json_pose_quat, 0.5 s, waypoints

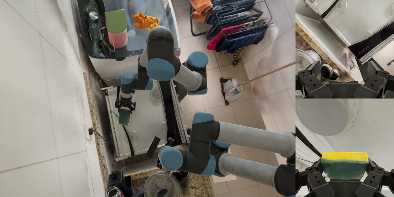R 510 -65 -41, 27 57 -78, -92 38 -4, 72. L 335 226 313, 0 0 -100, -66 -75 0, 85. Camera 396 131 1273, -5 -19 -98, -97 23 0
{"right": {"position": [0.510, -0.065, -0.041], "rotation": [0.287, -0.530, 0.780, 0.170], "gripper": 0.072}, "left": {"position": [0.335, 0.226, 0.313], "rotation": [0.001, 0.936, -0.353, 0.001], "gripper": 0.085}}

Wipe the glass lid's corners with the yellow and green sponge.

{"right": {"position": [0.509, -0.108, -0.040], "rotation": [0.286, -0.536, 0.776, 0.172], "gripper": 0.032}}
